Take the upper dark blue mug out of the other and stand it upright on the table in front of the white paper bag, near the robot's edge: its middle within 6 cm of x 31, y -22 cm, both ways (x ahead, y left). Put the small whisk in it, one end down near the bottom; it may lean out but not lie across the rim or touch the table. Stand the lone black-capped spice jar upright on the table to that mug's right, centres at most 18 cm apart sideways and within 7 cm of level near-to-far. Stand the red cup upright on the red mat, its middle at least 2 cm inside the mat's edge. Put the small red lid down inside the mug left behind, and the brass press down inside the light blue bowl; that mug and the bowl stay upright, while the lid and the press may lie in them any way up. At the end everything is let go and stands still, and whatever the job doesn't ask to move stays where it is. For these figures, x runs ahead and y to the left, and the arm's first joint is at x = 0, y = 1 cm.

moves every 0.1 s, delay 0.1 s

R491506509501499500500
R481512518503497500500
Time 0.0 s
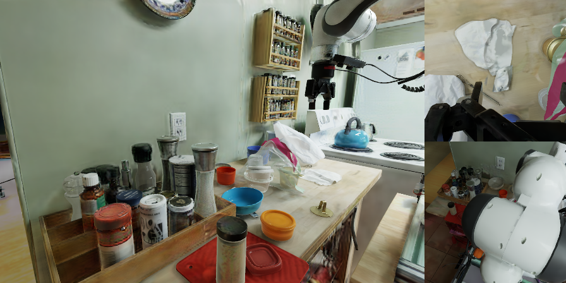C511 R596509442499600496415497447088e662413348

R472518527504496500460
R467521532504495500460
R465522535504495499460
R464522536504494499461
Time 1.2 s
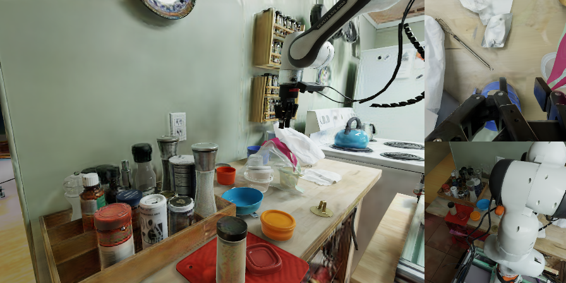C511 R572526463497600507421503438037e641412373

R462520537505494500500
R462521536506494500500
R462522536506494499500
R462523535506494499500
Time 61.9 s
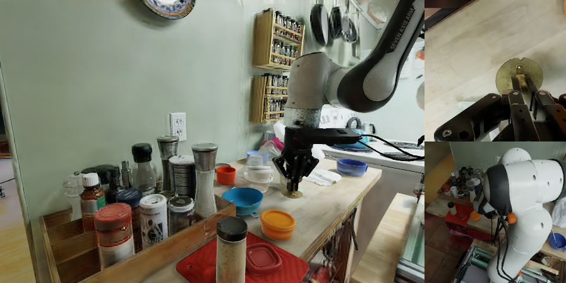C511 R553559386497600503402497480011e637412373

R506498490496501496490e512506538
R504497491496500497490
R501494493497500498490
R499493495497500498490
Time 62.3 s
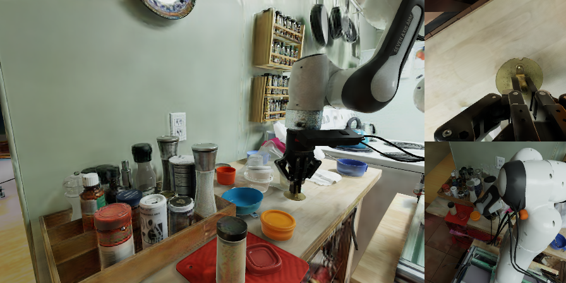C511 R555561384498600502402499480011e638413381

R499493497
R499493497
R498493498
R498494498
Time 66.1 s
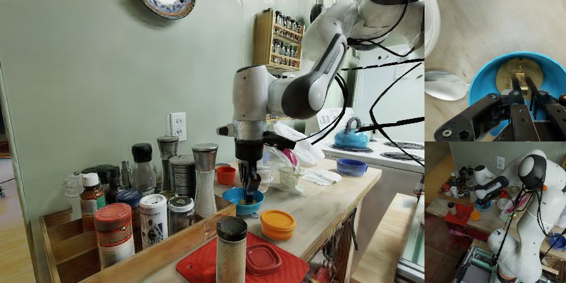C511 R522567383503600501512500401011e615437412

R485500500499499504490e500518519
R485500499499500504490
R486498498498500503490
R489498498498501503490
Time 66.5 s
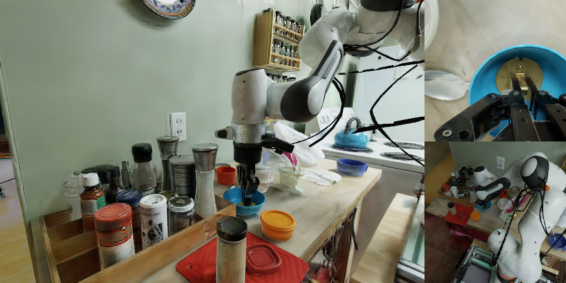C511 R521569384502600501514501401011e614440415

R491498498498501503490e504516518
R492497498498501503490e505517519
R492497499498501503490
R492497499497501502522
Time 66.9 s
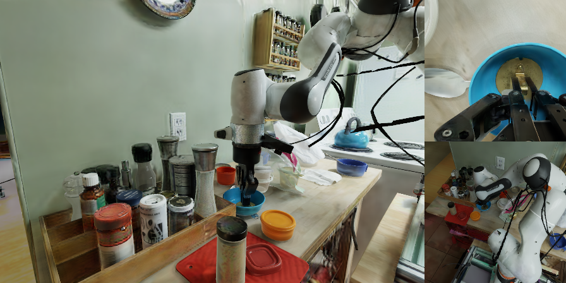C511 R520569384502600502514502401011e614442417

R492497499497501502522
R493497499498501502522
R490495499498501503512
R490493500499500503500
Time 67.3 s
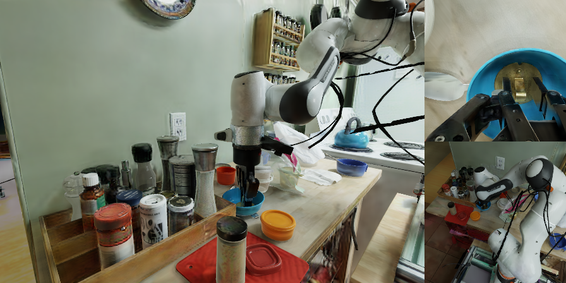C511 R521570383503600500513500401031e615445420

R492492500
R495494499
R498496499
hold
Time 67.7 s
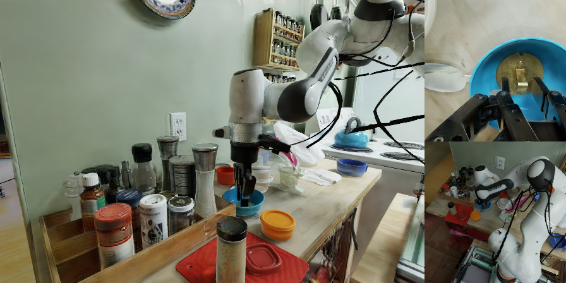C511 R518569383500600499513499401032e615446421

hold
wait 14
R500491502
R500482502
R500471501
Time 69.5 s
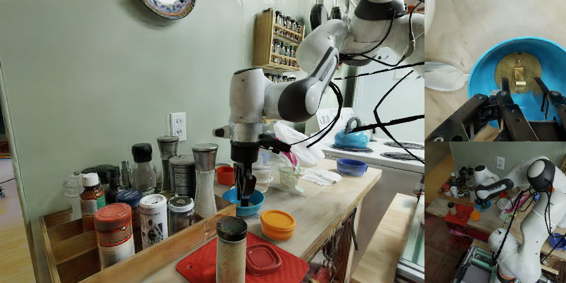C511 R518568383500600500513500401032e615446421

R502463500e518488500
R507458496499500499508e520486498
R510457493499500498508
R514460486499499498531
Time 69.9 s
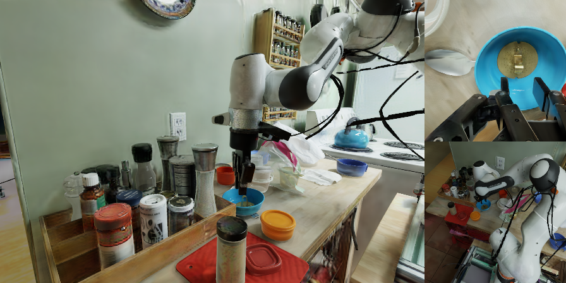C511 R517559383498600501513501401037e619442420

R516462482499498497525
R518465477499497497540
R519466476499497497536
R516476483499498497527
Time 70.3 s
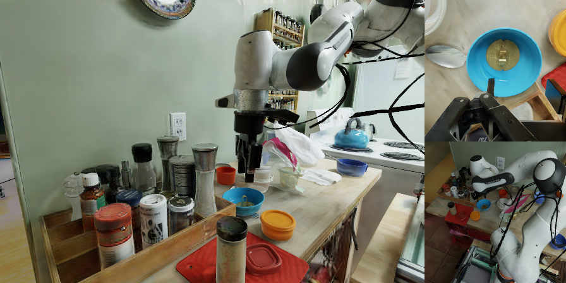C511 R519548378498600500515501401066e624438419

R512485491499499497518
R509493497499500497509
R507496498
R506497498498500498500
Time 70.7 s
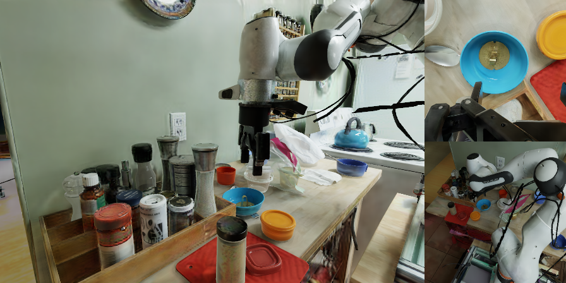C511 R521544375498600501516502401088e626435417

R506496498498500498500
R505496498
R503497499
R501498499
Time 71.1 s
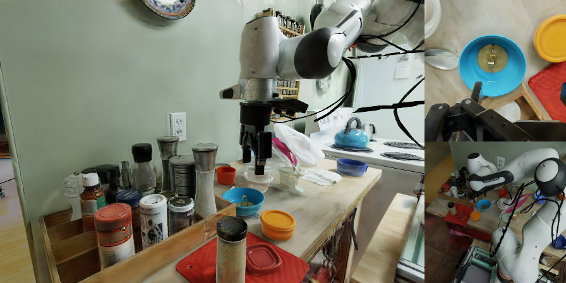C511 R522543375499600500516500401088e627435417

hold
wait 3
R499498500e501499499
R496489501500500502500e505495497
R492476502500501505500e511489492
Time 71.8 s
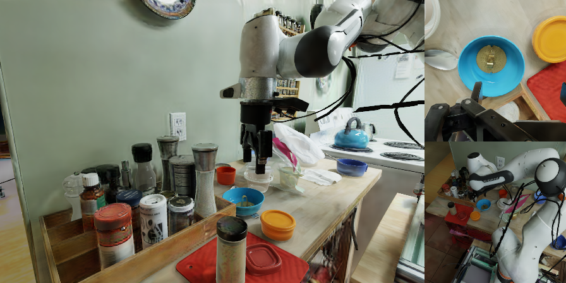C511 R523543375500600500516500401088e627435417

R487461503501501508500e518481485
R484448504502502510500e524474477
R482440502503502512500e527467467
R481436499505501514500e528463457
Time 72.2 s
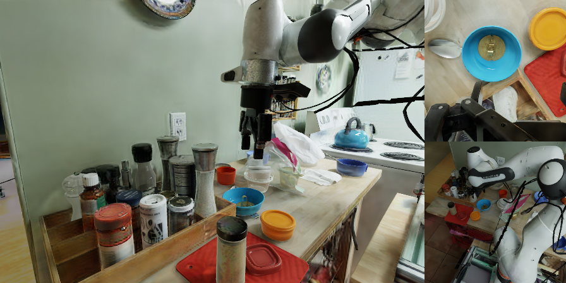C511 R520532374494600499515500401088e632431414

R481437494506500514500e527460447
R483444489508499513500e524460438
R484456482509499511500e517462430
R485472477510498509500e509466424
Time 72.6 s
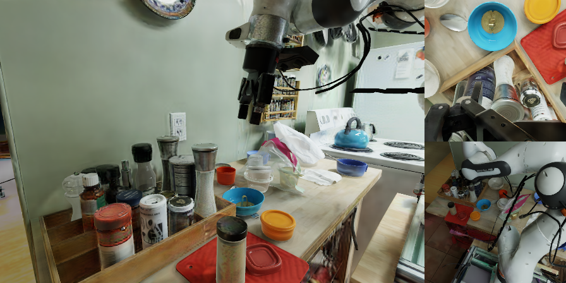C511 R516511371481598502515504401088e641422402

R486491472510497506500e500471421
R486510469509496503500e490478421
R486528467508496500500e479485424
R487544467506496498500e470492430
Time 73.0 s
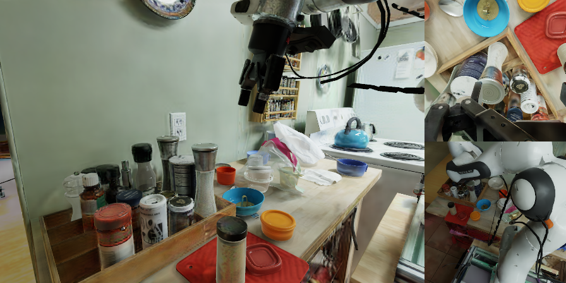C511 R515507360477597508519513403088e642414382

R489556468504497496500e463499438
R492566469501497494500e458505448
R496571471498497493500e455509459
R499571473496498493500e455512469
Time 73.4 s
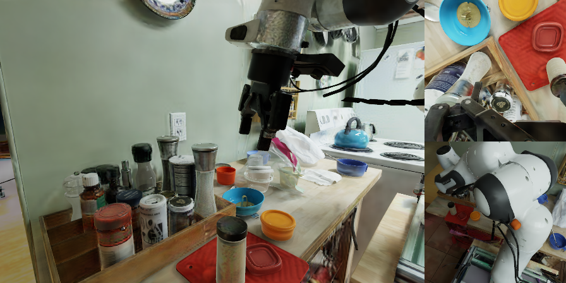C511 R516524349485598512523515404088e633413364

R502567474494499493500e457514478
R504560476493499494500e461514486
R504551477492500495500e466514493
R503540481493500496500e472512498
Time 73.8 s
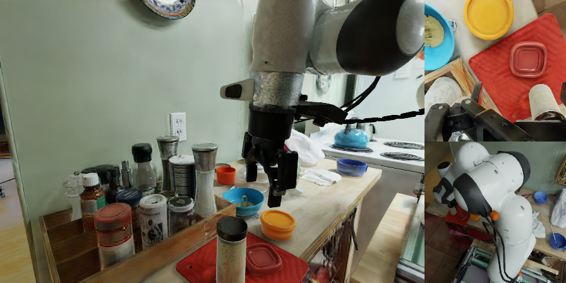C511 R520547341497600507525507404088e620416356

R500528485494501498500e480509500
R496515489495501501500e488506501
R491503493497500503500e495502502
R488495497498500504500
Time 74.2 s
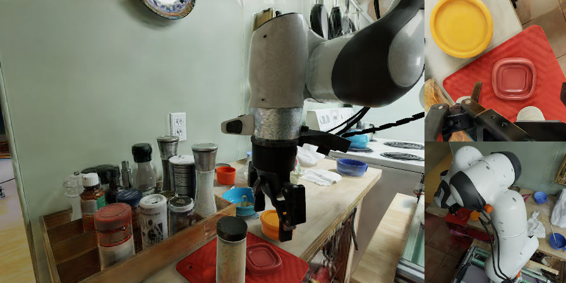C511 R524558337504600502525501403088e613420355

R487491498499500504500
R487490499499500505500
R487490499499500505500
R487491499499500505500
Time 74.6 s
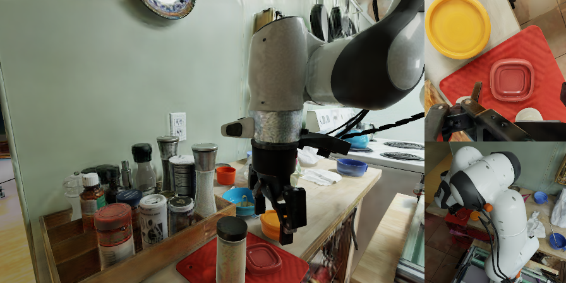C511 R524559336504600501525500403088e612420356

R490492500499500504500
R494493500
R498495501
R501496500
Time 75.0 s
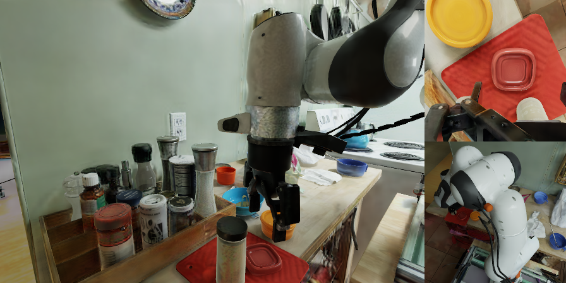C511 R521557336500600500525500403088e612420356

R502497500
R502499500
R503500501
R503501501
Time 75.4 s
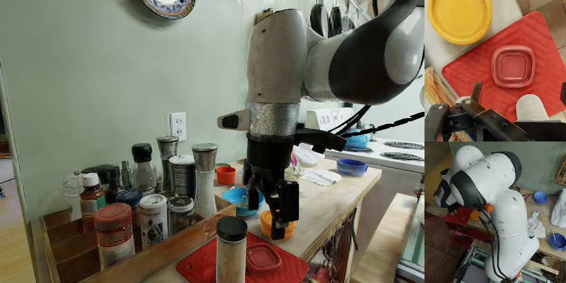C511 R520556336499600500525500403088e613420356

R503501501
R503501501
R503500501
hold
hold
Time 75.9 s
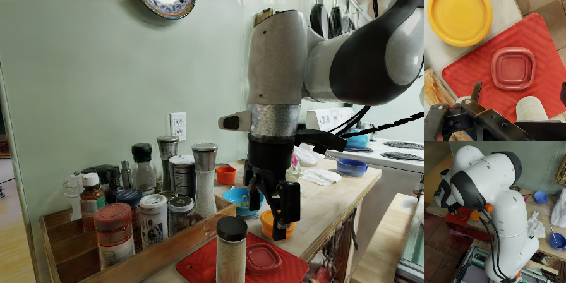C511 R521557336500600500525500403088e613420356

hold
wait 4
R499512500
R499524500
R498535500
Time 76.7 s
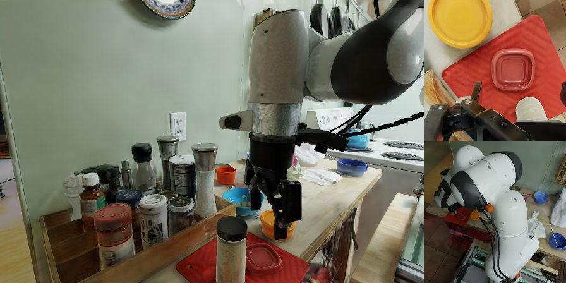C511 R522557336500600500525500403088e613419356

R496544500
R494544500
R493541500
R493532499
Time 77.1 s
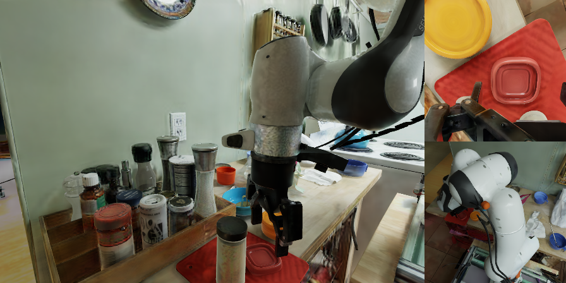C511 R523566336500600500525500403088e608422355

R492525499
R491516499
R490511499
R490508499
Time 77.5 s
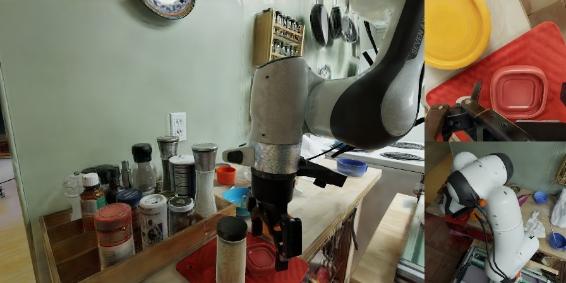C511 R523572336500600499525499403088e605425354

R490507499
R491507499
R491508499
R492507499
R494506500
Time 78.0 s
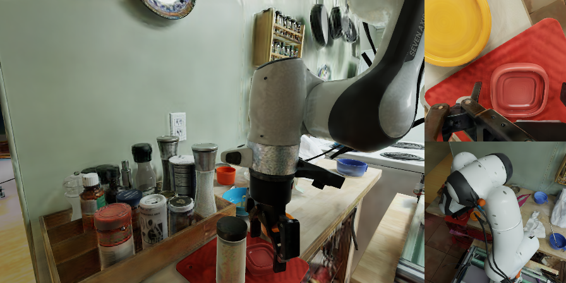C511 R522572336500600499525499403088e604425354

R496504500501500499460
R498501501501500500460
R500499501501500500460
R502498501501500500460
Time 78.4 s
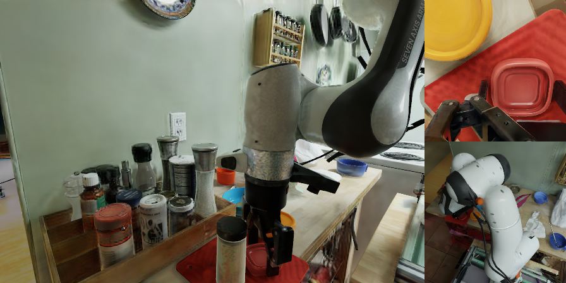C511 R520574336500600499524499403072e601427354

R502498500501499500460
R502498500501499500460
R502498500500500500460
R502498500
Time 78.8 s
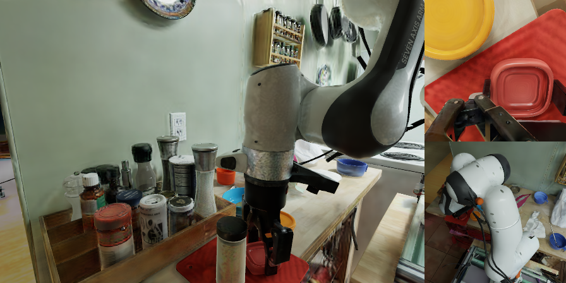C511 R520574336500600500525500403069e601427354

R502498500
R502498500
R503498500
R503490500
R503483500
R506474501
R511467503
R515463505
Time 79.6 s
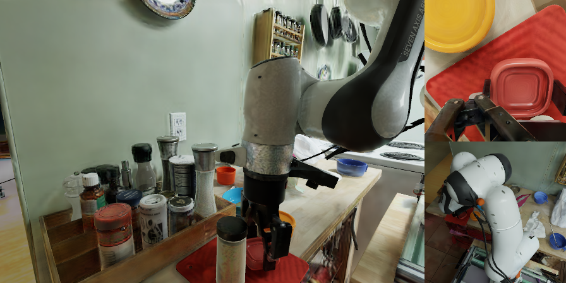C511 R519572336499600500525500403069e603426354

R517461506
R516471505
R514482503
R512492502
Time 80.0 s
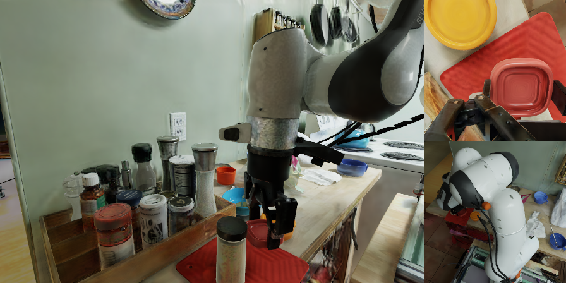C511 R521562337498600500525500403069e610421356

R510498502
R508500501
R507500501
R505499501
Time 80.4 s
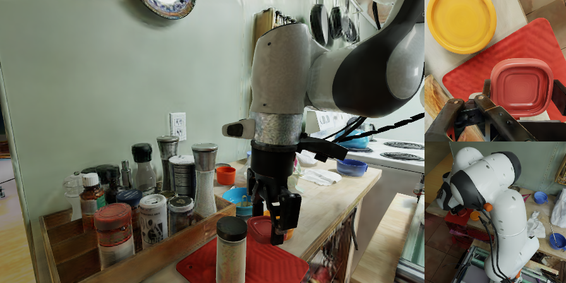C511 R523560337499600500525500403069e612420356

R503498500
R502498500
hold
hold
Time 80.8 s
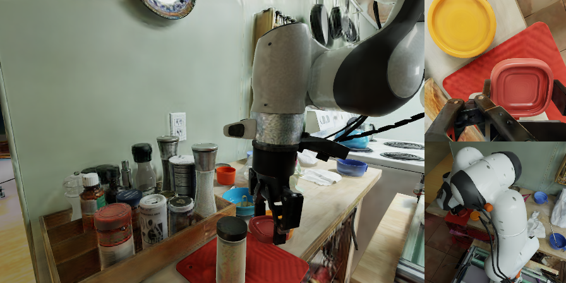C511 R524560337500600500525500403069e612420356

hold
hold
hold
R498490510501504500490
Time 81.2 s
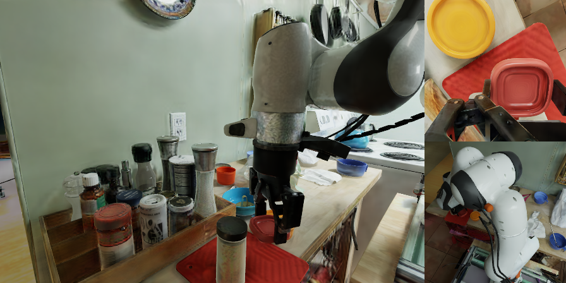C511 R524560337500600500524500403069e613420356

R497480519501509501490
R496472529501513501490
R496467535502517502490
R497468538502518502490
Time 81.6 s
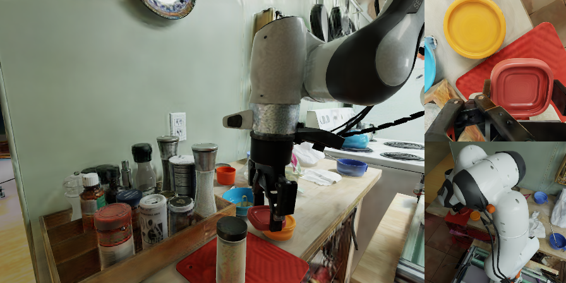C511 R523557341500600500520500402069e615419357

R499471539502519502490
R501476541502518502490
R502480542503518502490
R503483544503518502490
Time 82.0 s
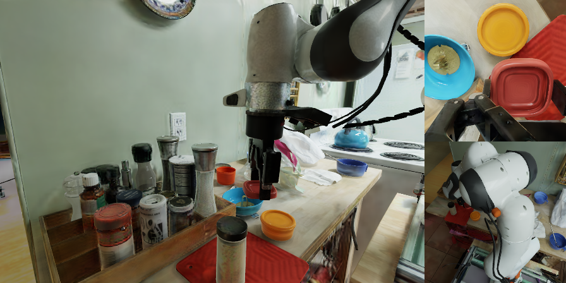C511 R522547355498600501502501400069e622416361

R503485545504519502490
R503487547504518502490
R504489548504518501490
R504490548504518501490
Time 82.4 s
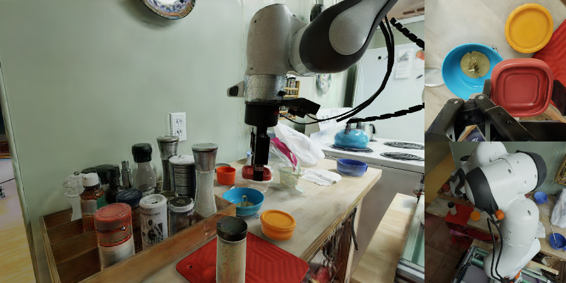C511 R523543366497600501487501401069e625414363

R504491549505518501490
R504492549505518502490
R504492549505518502490
R504493549505518502490
